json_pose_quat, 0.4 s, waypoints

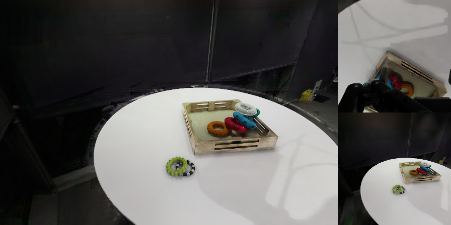R 373 120 276, 13 -5 -99, -11 99 -7, 87. Camera 270 568 406, 77 -41 -49, -48 -87 -4
{"arm": {"position": [0.373, 0.120, 0.276], "rotation": [0.064, -0.058, 0.996, -0.030], "gripper": 0.087}}

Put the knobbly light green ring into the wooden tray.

{"arm": {"position": [0.482, 0.258, 0.203], "rotation": [0.031, -0.271, 0.962, -0.011]}}
